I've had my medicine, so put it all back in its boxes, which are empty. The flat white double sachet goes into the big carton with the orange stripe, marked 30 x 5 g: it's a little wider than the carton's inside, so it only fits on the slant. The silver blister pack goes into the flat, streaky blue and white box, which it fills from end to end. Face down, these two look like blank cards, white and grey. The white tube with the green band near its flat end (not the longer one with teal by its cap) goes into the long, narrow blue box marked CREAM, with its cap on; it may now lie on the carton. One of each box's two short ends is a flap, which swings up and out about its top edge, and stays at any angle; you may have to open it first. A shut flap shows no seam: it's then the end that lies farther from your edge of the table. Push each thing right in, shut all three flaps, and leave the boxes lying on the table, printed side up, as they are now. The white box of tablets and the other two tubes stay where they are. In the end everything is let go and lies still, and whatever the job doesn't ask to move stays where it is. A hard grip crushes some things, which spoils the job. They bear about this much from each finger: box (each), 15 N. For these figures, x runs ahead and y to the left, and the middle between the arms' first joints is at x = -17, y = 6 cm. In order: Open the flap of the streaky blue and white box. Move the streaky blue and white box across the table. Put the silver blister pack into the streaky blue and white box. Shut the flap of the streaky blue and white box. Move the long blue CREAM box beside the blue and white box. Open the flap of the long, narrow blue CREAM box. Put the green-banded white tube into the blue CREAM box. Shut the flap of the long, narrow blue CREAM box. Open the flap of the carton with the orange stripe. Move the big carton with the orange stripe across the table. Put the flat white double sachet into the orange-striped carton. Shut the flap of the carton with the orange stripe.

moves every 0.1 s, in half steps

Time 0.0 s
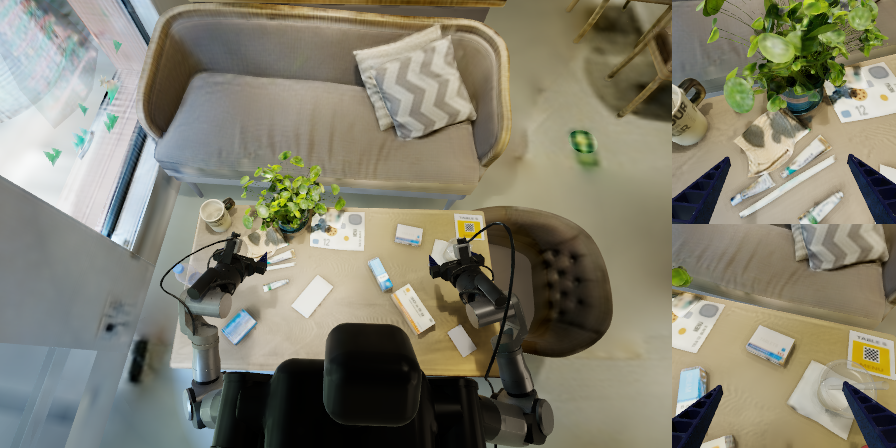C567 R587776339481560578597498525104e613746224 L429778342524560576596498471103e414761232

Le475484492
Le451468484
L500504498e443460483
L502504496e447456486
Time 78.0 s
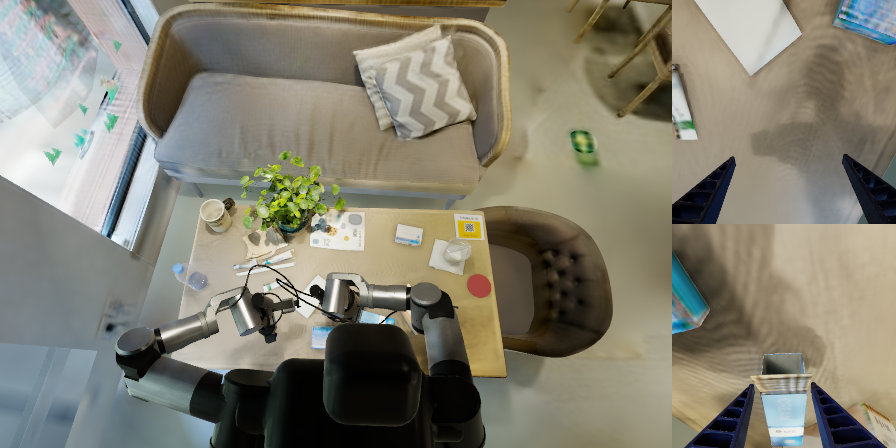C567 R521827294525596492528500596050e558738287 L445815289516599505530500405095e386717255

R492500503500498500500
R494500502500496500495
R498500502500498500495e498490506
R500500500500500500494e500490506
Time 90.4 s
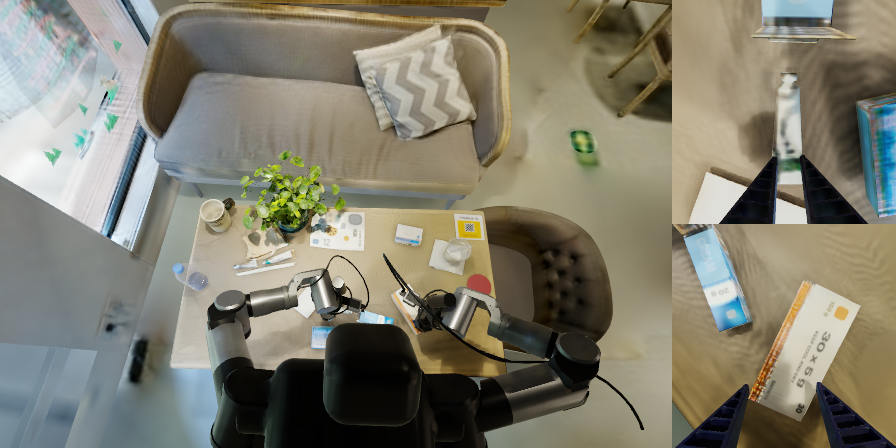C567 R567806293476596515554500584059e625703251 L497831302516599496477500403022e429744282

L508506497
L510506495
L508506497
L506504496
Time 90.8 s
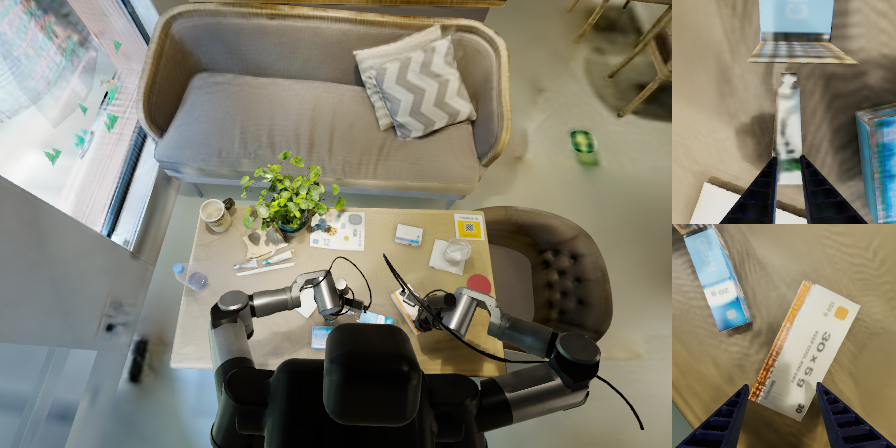C567 R567806293476596515554500584059e625703251 L499832301516599496477500403022e431745282

L504502498
hold
hold
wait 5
L506502498
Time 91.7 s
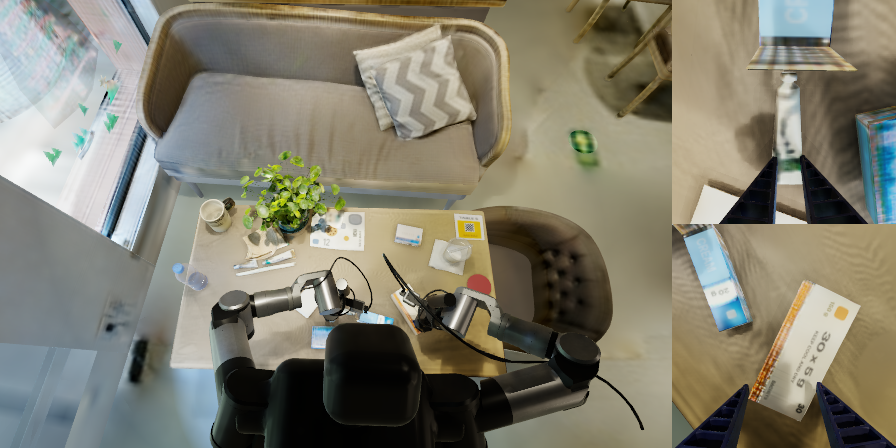C567 R567806293476596515554500584059e625703251 L499833301516599496477500403022e432745282

L512502495
L519500493
L521500494
L523500494
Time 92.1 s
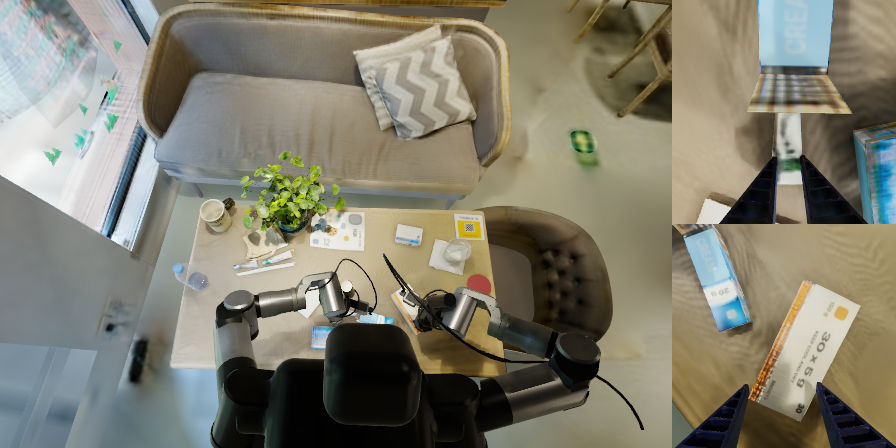C567 R567806293476596515554500584059e625703251 L503833300516599496477500403022e435746283

L525500492
L535502489
L545504488
L549504486
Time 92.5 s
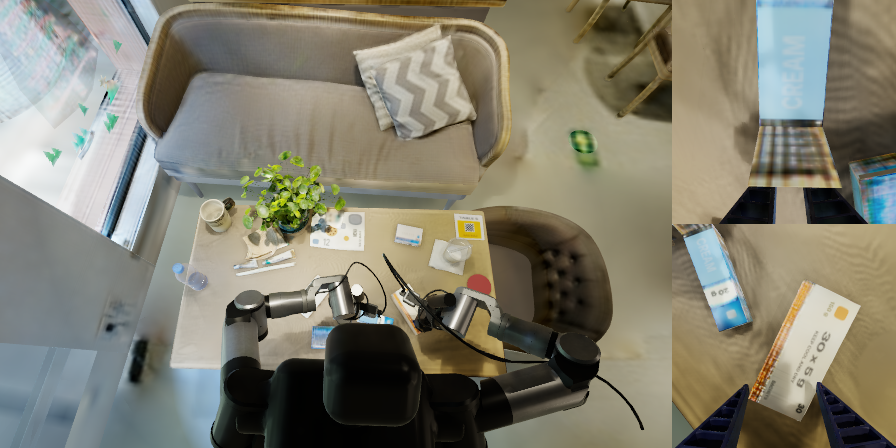C567 R567806293476596515554500584059e625703251 L512833297516599496477500403022e442748283

L547504488
L531504492
L514502495
L504502498
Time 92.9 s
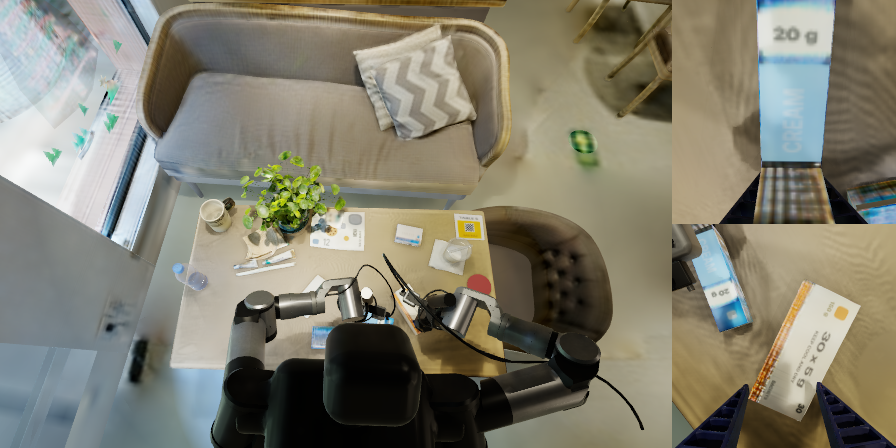C567 R567806294476596515554500584059e625703251 L517834296516599496477500403022e447748283

hold
L500500502500500500514
L500500500500500500513
L500500500500500500509
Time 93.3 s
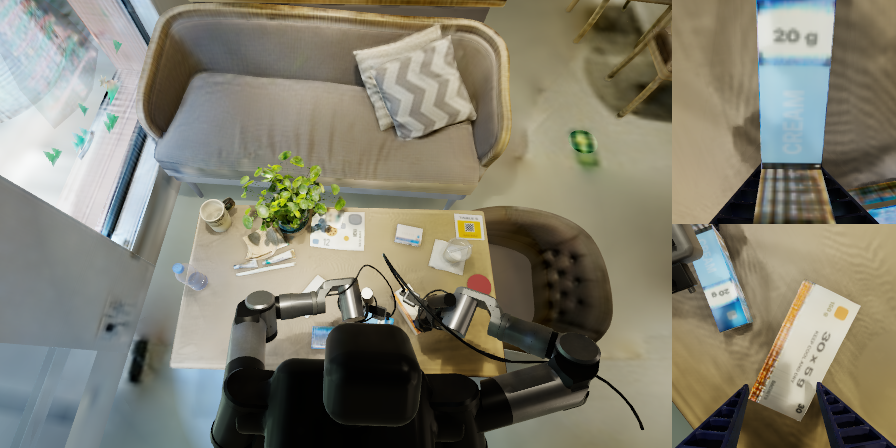C567 R567806294476596515554500584059e625703251 L517834296516599496477500403033e447748283

hold
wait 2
L486500505
L469500508
L463500509
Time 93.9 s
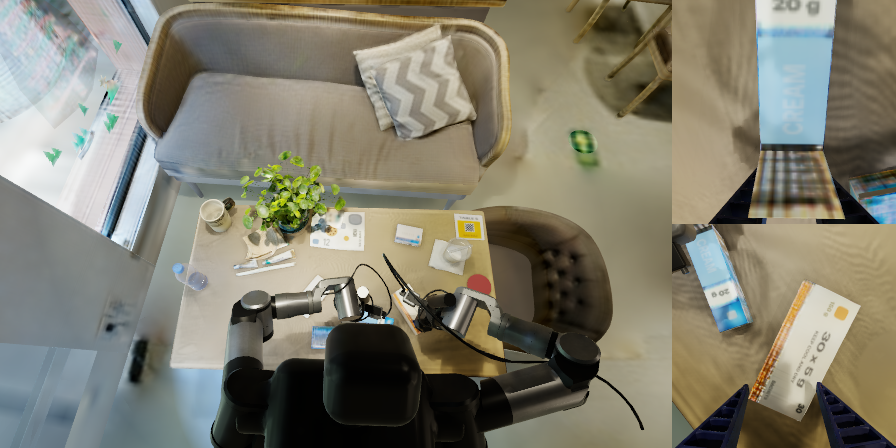C567 R567806294476596515554500584059e625703251 L513834297515599496477500403033e444748283

L473498508498502496500
L479500506
L481500507
L486500503
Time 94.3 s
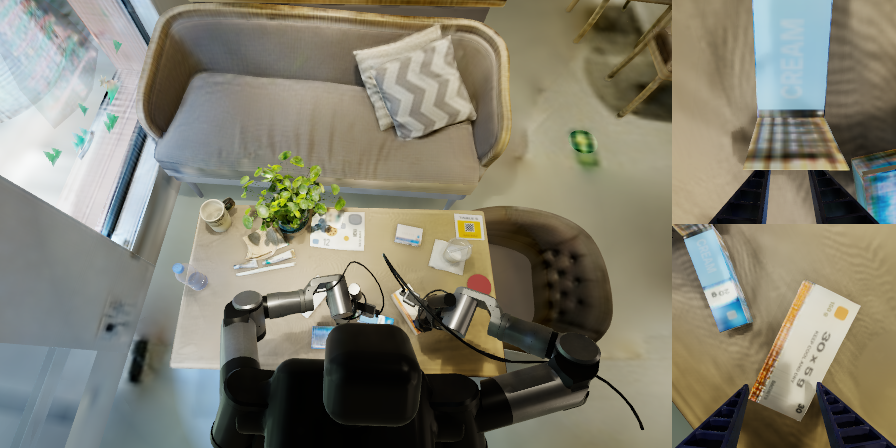C567 R567806294476596515554500584059e625703251 L508834298517599496476500403033e439748282

L490498505500500498500
L492500503
L494502504497504492492
L494504502495506486492
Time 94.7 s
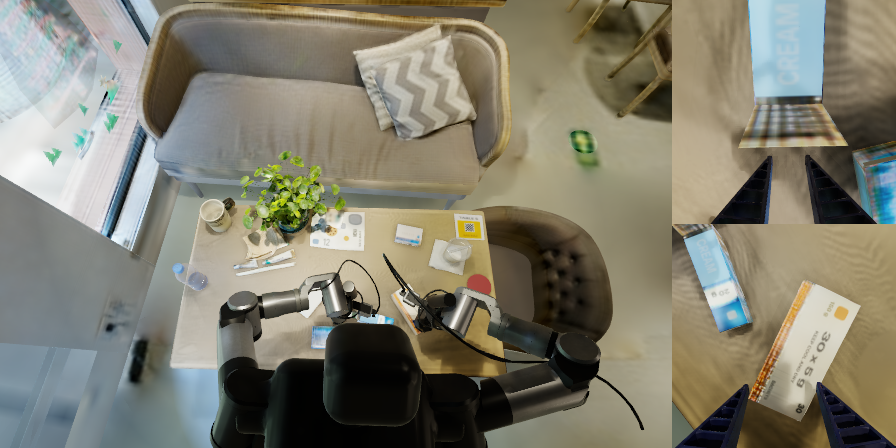C567 R567806294476596515554500584059e625703251 L507834298521598494474500404029e436747282

L494506504499502492484
L500506500500500498484
L504502498500500498486
L500502500500500500490
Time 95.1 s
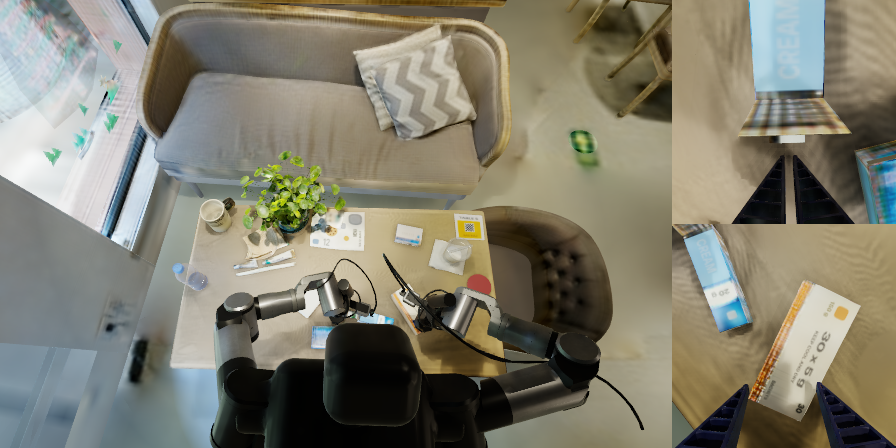C567 R567806294476596515554500584059e625703251 L507835299523597493473500404009e434747281

L498502500500500500493
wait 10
L498500502
L498498500
L504498498
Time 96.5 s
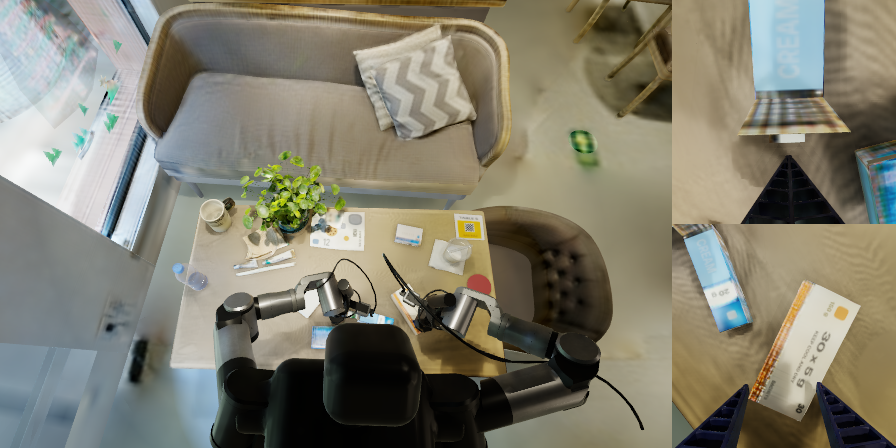C567 R567806294476596515554500584059e625703251 L507835299523597493473500404000e434747281

L510498497
L519498493
L520500496
L523500494
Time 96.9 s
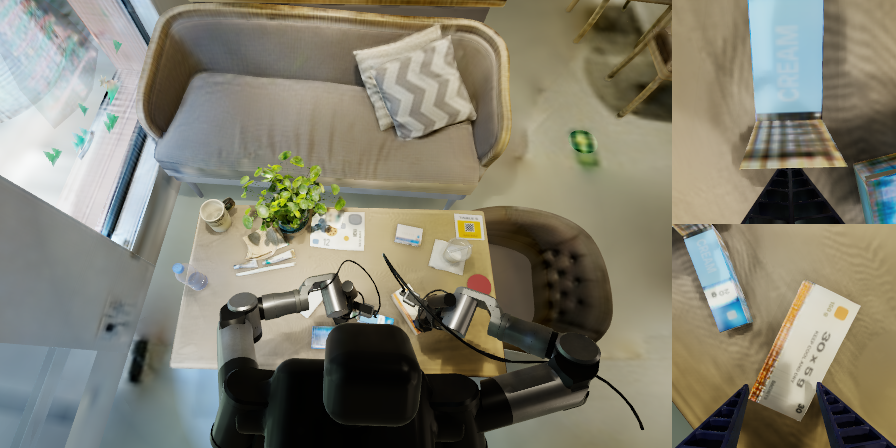C567 R567806294476596515554500584059e625703251 L510835298524597493473500404000e436748281

L521500494
L521498494
L521498494
L514498497
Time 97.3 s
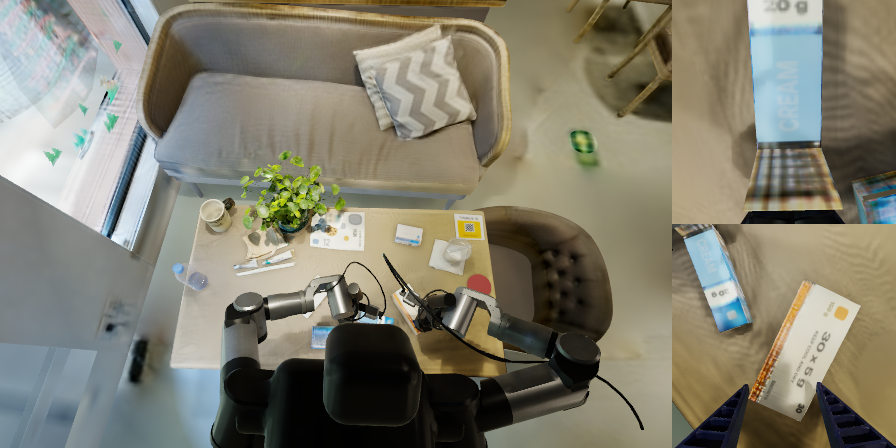C567 R567806294476596515554500584059e625703251 L515835296524597493473500404000e440749282

L510500497
L510500497
L512500495
L510498499
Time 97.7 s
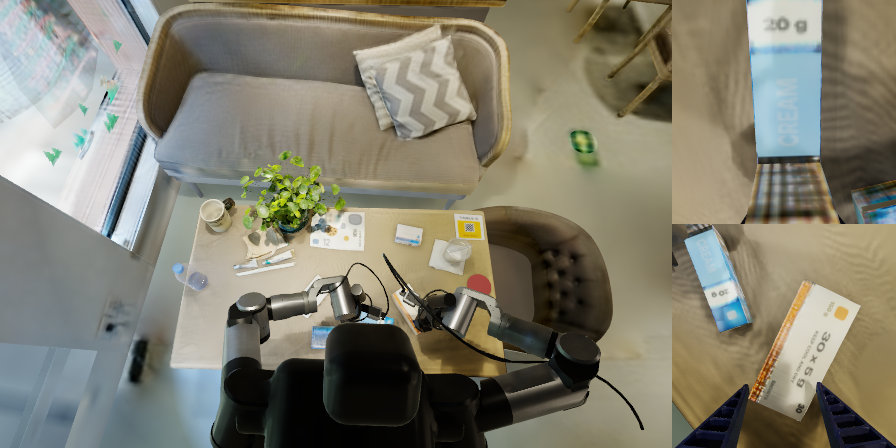C567 R567806294476596515554500584059e625703251 L516835296524597493473500404000e442749282

L510498499
L510500497
L510500497
L504500498
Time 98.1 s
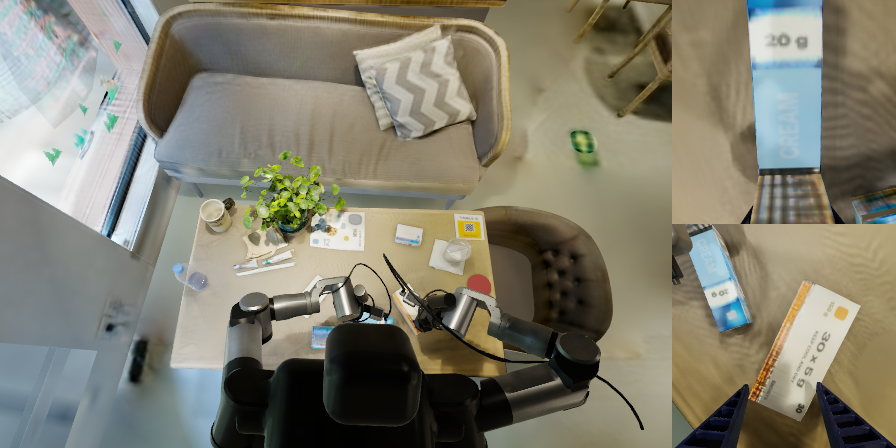C567 R567806294476596515554500584059e625703251 L518835295523597493473500404000e444749282

hold
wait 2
L494480502
L486460503
L483442509500498496500
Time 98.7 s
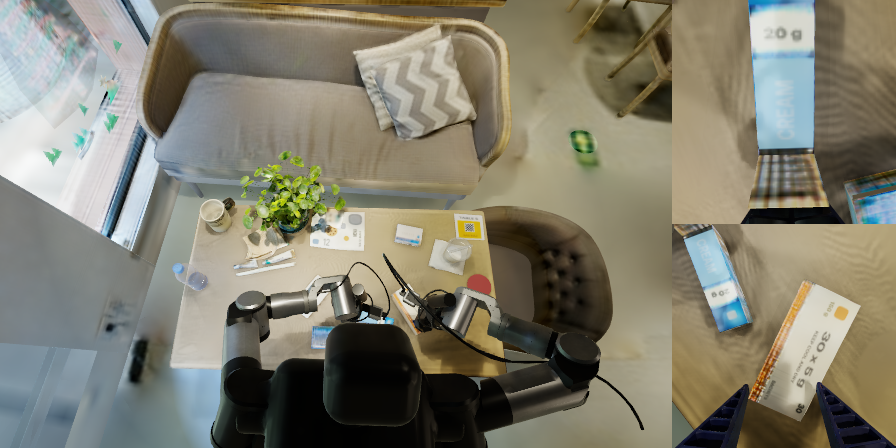C567 R567806294476596515554500584059e625703251 L516830295523597493473500404000e441747283

L481434509
L485430507
L494430505498500496500
L506438502
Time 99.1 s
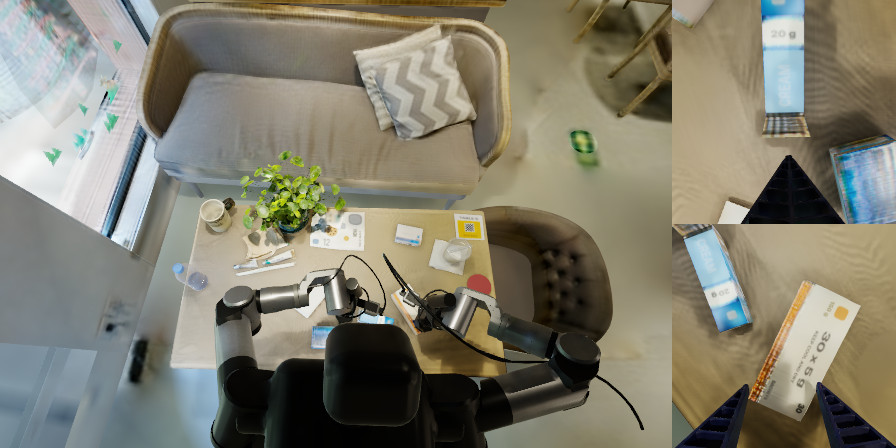C567 R567806294476596515554500584059e625703251 L513817296525597493474499403000e436743285

L514448501500500496500
L535470491
L551488488
L541500489
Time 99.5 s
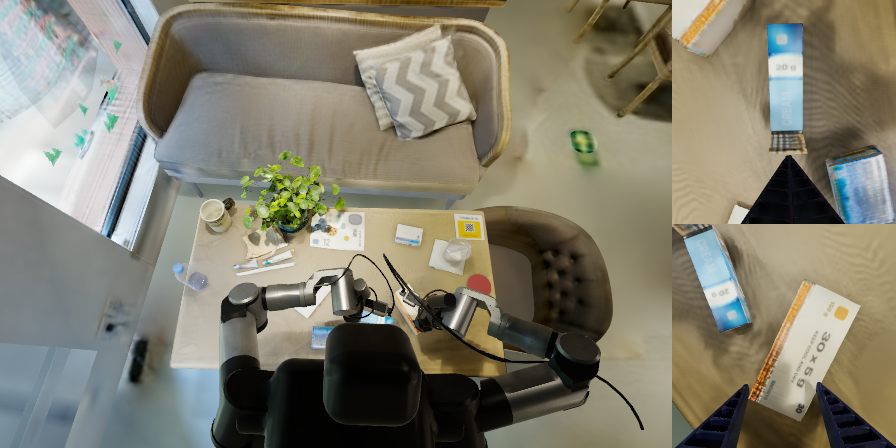C567 R567806294476596515554500584059e625703251 L519812295526596493474500403000e440742287

L522506496
L508518499
L502526498
L492530499
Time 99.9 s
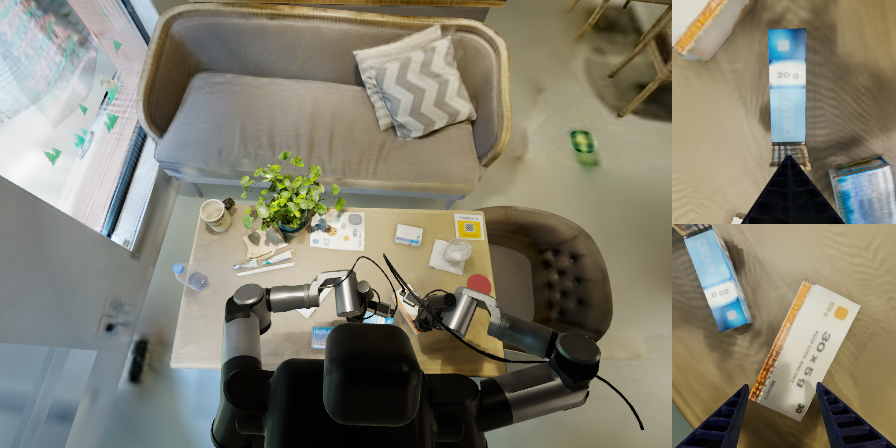C567 R567806294476596515554500584059e625703251 L521816294526596493474500403000e442743286

L488524501
L473516506
L465508509
L467512507
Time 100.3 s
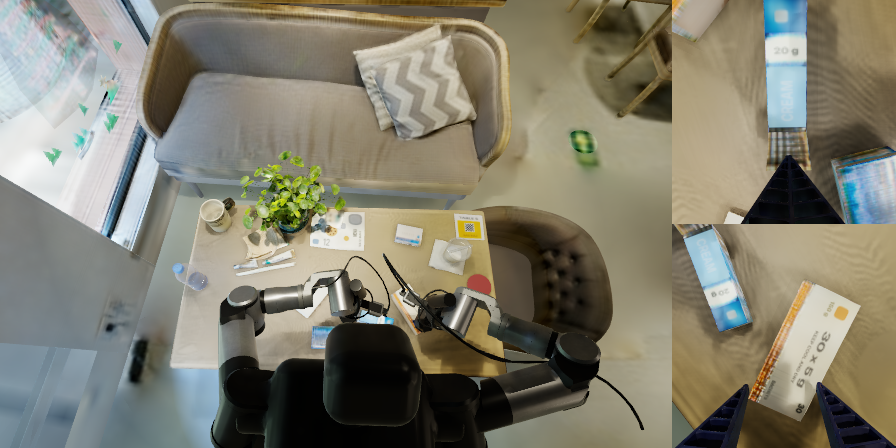C567 R567806294476596515554500584059e625703251 L516819296526596493474500403000e438744285

L475516508
L482526505
L486534503
L494538500
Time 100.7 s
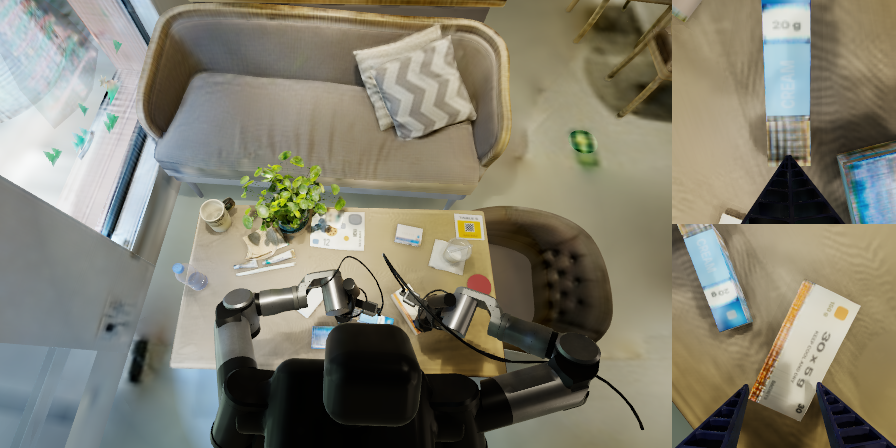C567 R567806294476596515554500584059e625703251 L512825297526596493474500403000e435745283

L502538498
L512532495
L517528493
L512516495
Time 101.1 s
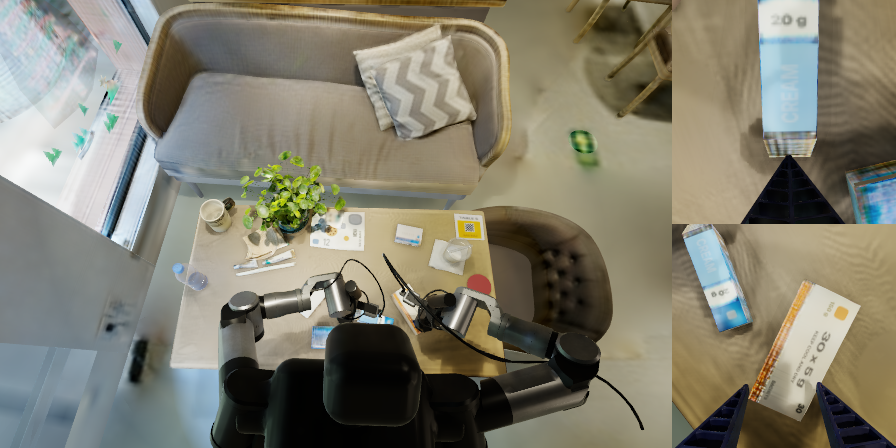C567 R567806294476596515554500584059e625703251 L514830297526596493474500403000e438748282

L510510495
L514510497
L512508497
L508506497
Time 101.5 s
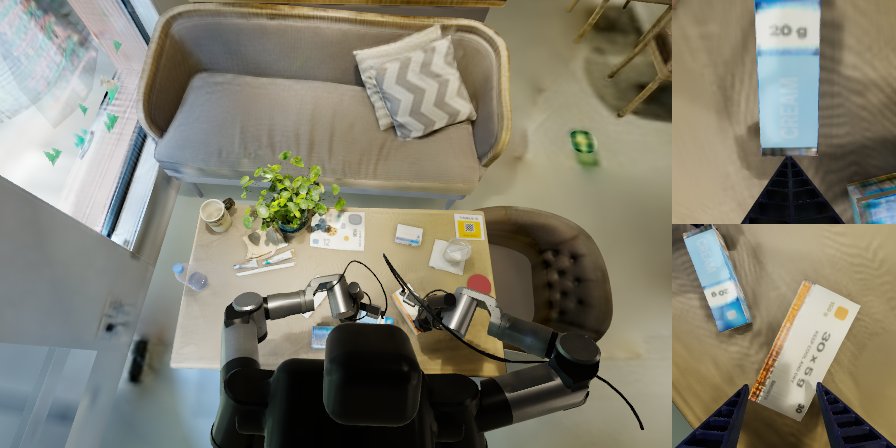C567 R567806294476596515554500584059e625703251 L516832296526596493474500403000e440749282

L510506497
L512506495
L508506497
L508506499
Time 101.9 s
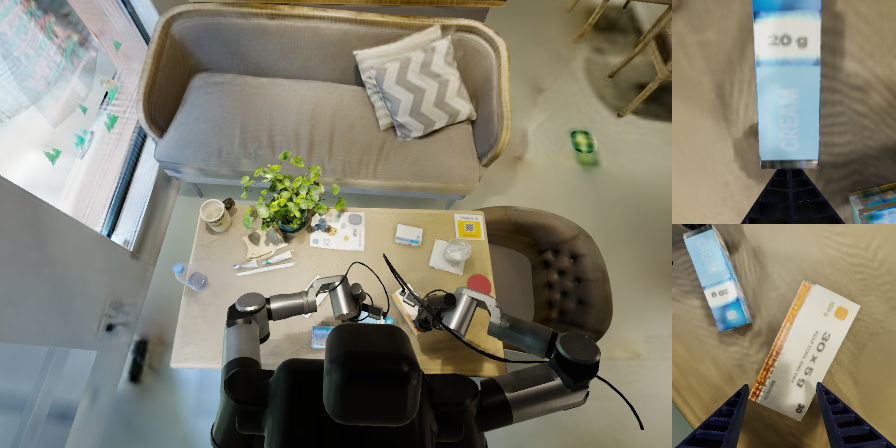C567 R567806294476596515554500584059e625703251 L518833295526596493474500403000e442749281

L508506497
L508506497
L506504498
hold
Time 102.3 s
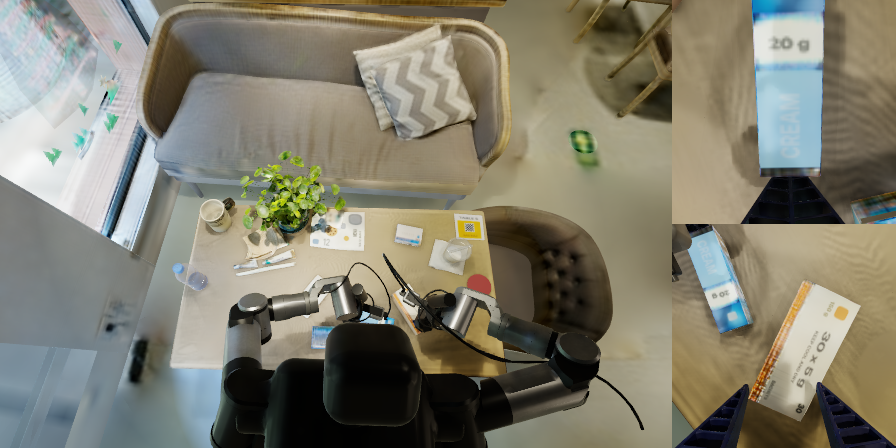C567 R567806294476596515554500584059e625703251 L519834295526596493474500403000e443750281

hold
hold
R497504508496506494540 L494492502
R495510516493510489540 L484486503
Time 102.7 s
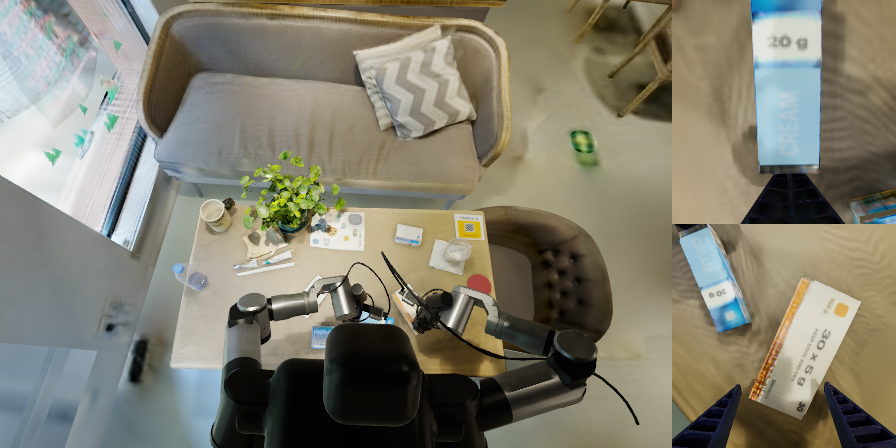C567 R567807294480597513556500583082e624706254 L518834295526596493474500403000e442749281

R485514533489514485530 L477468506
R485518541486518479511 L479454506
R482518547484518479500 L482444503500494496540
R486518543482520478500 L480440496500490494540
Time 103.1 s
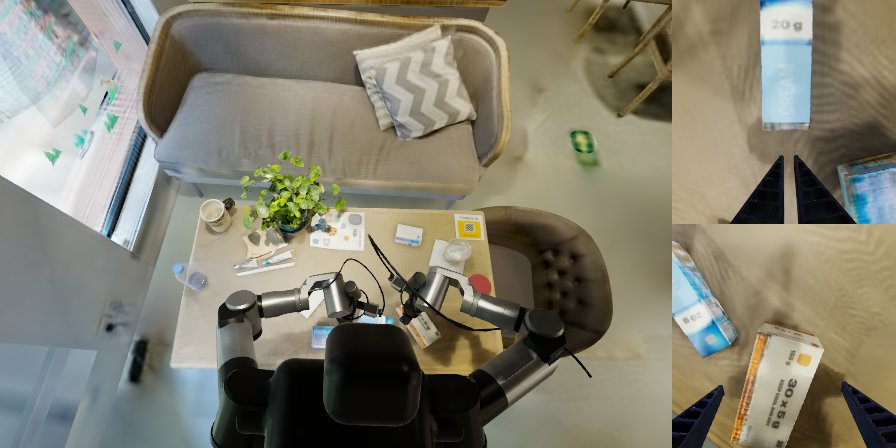C567 R564811301495600503566501575102e614716268 L513825296527596493477500403021e435746282

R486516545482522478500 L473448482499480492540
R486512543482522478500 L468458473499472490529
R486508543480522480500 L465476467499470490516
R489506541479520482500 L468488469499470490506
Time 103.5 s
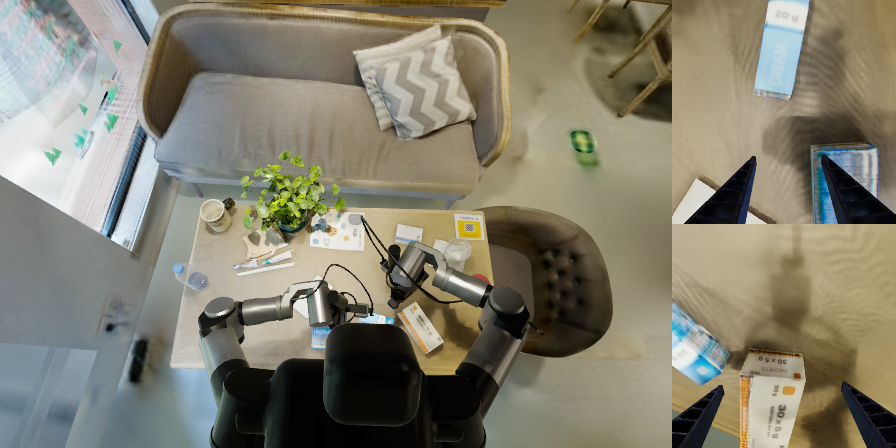C567 R560813309509599488577501564102e598722282 L506818291534594499497500400059e423746277

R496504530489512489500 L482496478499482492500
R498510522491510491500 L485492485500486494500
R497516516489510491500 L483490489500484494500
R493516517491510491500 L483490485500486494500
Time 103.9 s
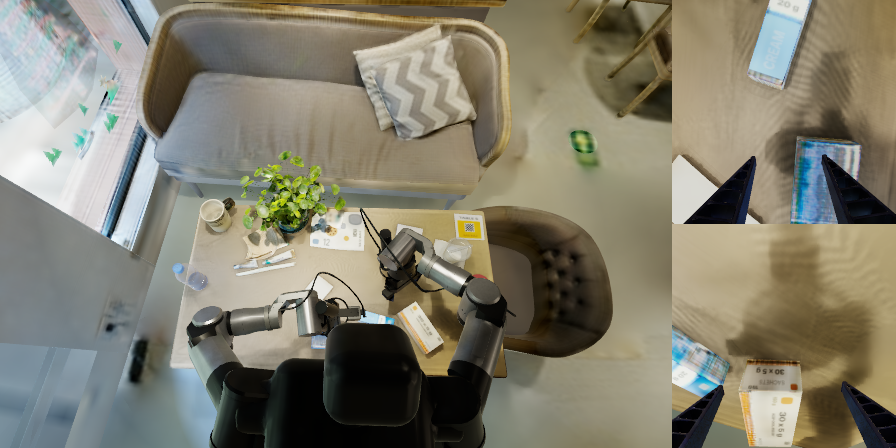C567 R559816314514597480581501558102e587725287 L503817287538593503509500400059e416747271

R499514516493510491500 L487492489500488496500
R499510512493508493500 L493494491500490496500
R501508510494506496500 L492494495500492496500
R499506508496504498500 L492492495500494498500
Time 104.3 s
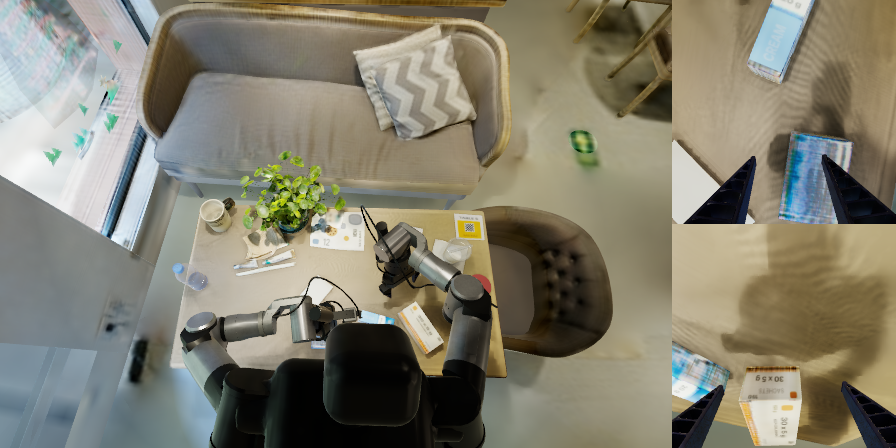C567 R558818316516595475584500554102e578727290 L501816286540592506515500401059e412747268

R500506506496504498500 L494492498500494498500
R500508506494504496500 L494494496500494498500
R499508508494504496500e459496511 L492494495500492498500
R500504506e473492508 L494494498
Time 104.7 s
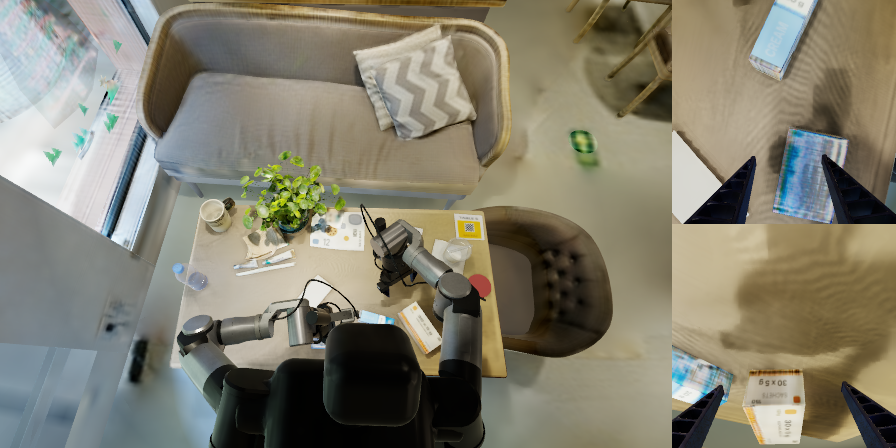C567 R557819317517594471585501552102e572727291 L499815285540591507519499402059e410747266

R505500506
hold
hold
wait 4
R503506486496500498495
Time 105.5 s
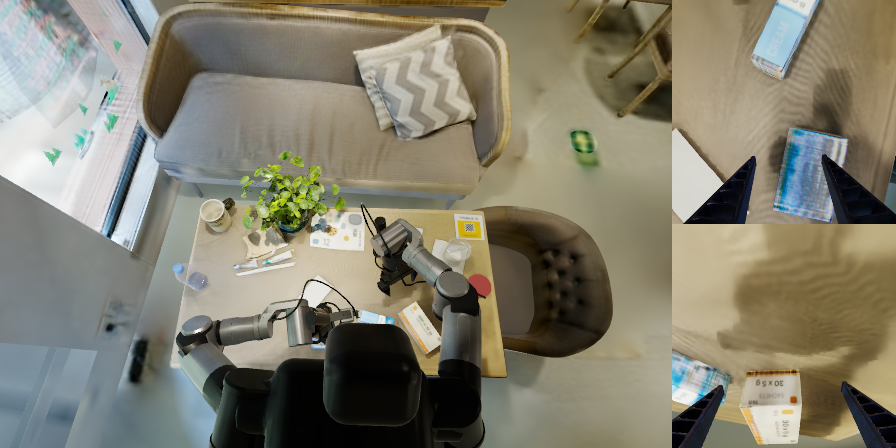C567 R558819318518594471585500552101e571727292 L499815285540591508520500402059e410747266

R506512472490500495495
R512518455485500491494
R514520451485500491500
R512518457487500491500
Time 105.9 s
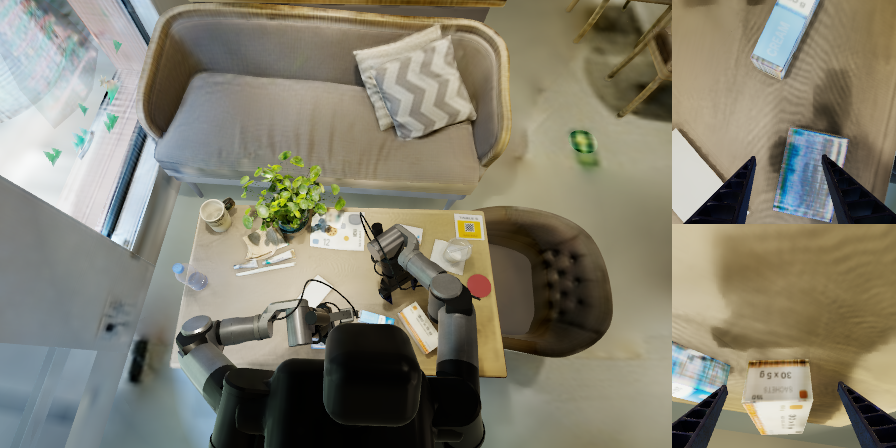C567 R559822310523590462585500553096e569730291 L499815285540591508520500402059e410747266

R508510475492500495500
R508508481
R512508479498502498500
R510508477
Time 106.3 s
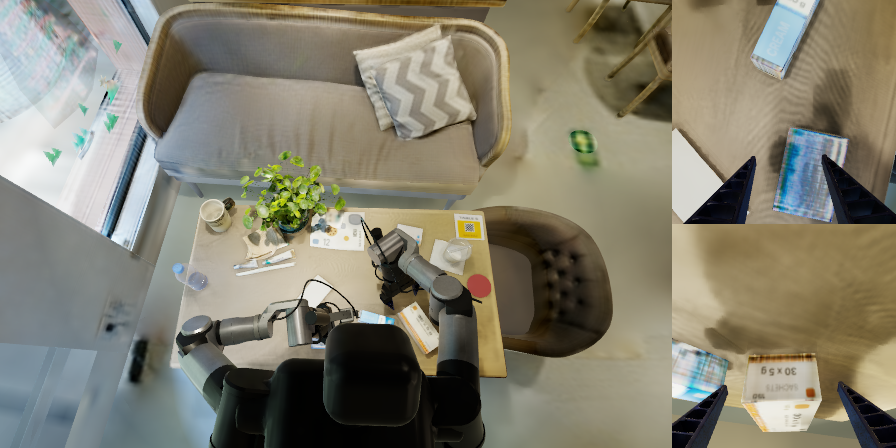C567 R561824305525588460585500552096e570731290 L499815285540591508520500402059e410747266

R507506483496500498500e508494503
R509506485e502492504
R508502495
R509502493
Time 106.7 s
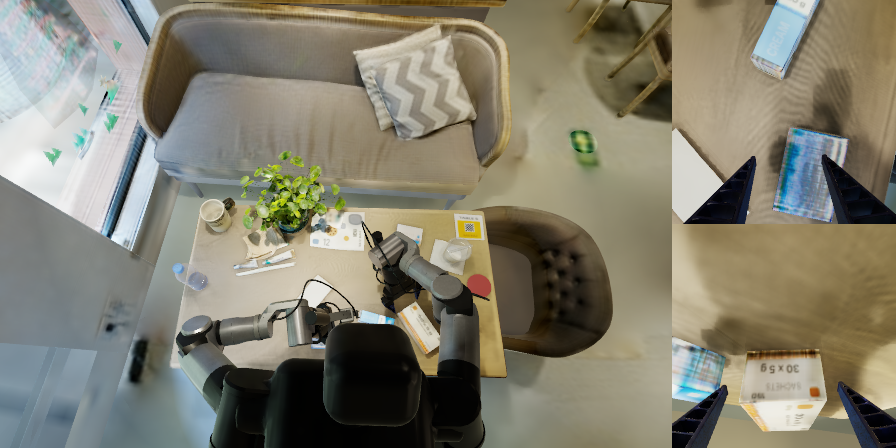C567 R562825303525587459585500552096e571730290 L499815285540591508520500402059e410747266

R505502490
R509502489
R507504491
R504502494
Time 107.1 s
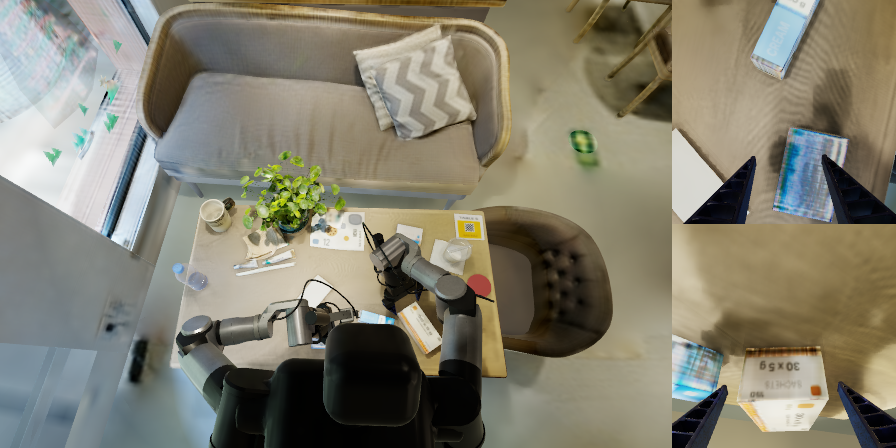C567 R563825301525588459585500552096e573730290 L499815285540591508520500402059e410747266

R502502496
hold
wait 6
R500500500500500500495
R500500500500500500495
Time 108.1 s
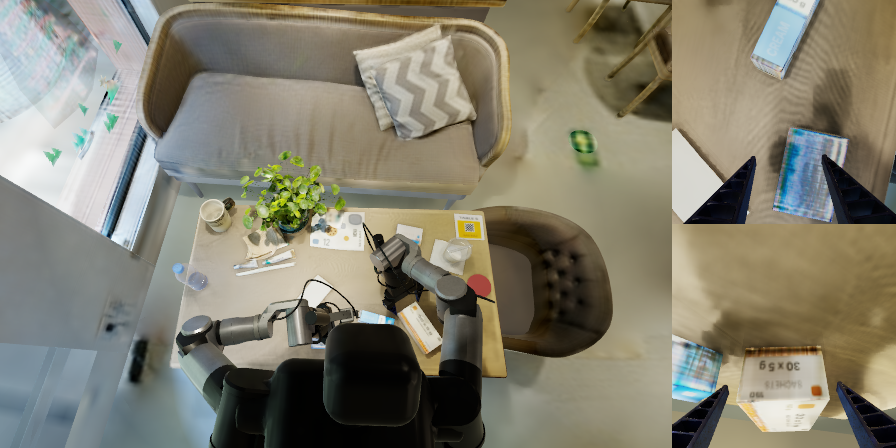C567 R563825301525587459585500552093e573730290 L499815285540591508520500402059e410747266

R500500500500500500494
R500500500500500500494
R500500500500500500494
R500500500500500500494
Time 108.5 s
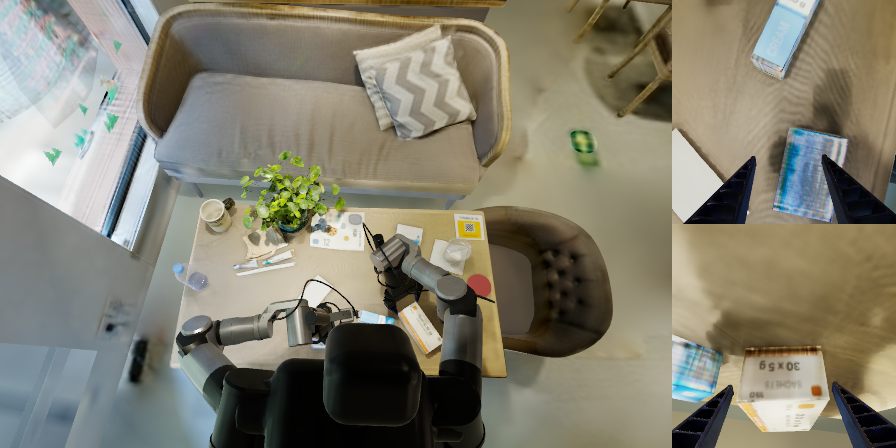C567 R563825301525587459585500552085e573730290 L499815285540591508520500402059e410747266

R500500500500500500494
R500500500500500500494
R500500500500500500494
R500500500500500500494
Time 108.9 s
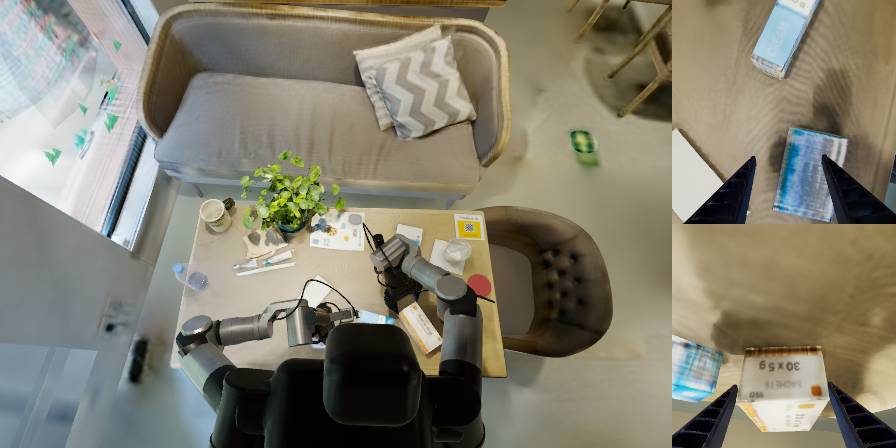C567 R563825301525587459585500552077e573730290 L499815285540591508520500402059e410747266

R500500500500500500494
R500500500500500500494
R500500500500500500495
R500500500500500500495
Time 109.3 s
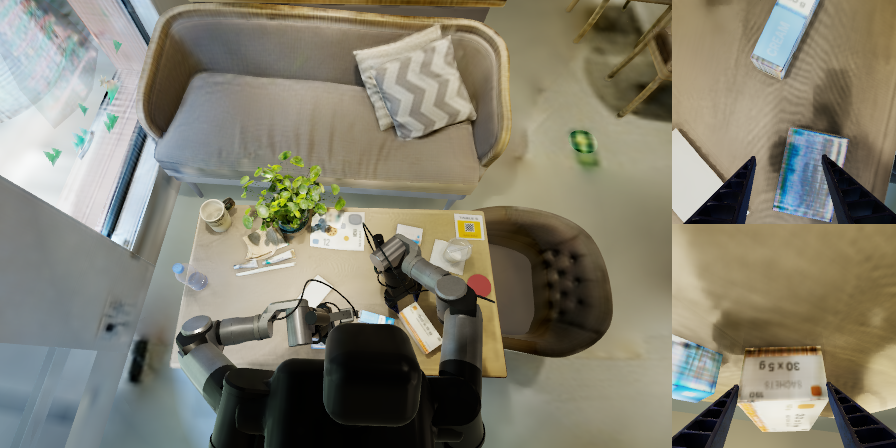C567 R563825301525587459585500552076e575730289 L499815285540591508520500402059e410747266

R500498500506500504507
R500498500513500509500
R500498500523500514500
R494498500529498518500
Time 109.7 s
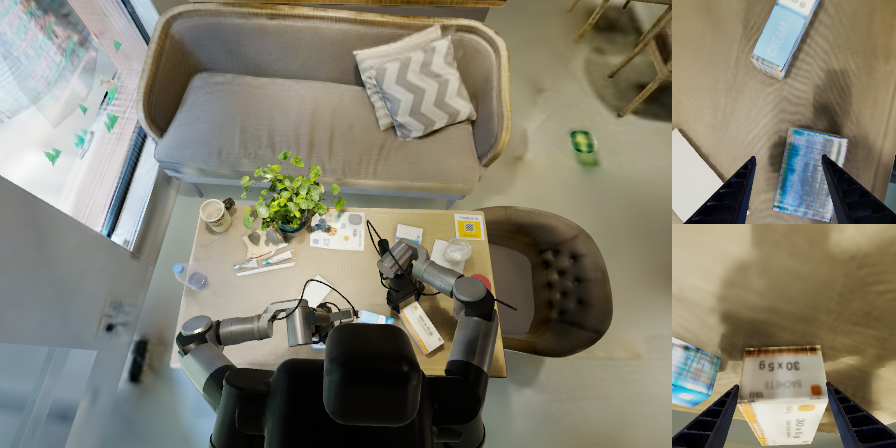C567 R564825302520592467586499551075e583727288 L499815285540591508520500402059e410747266

R494498500532496521500
R492498499532498523500
R492498497530498523500
R494498498530498521500
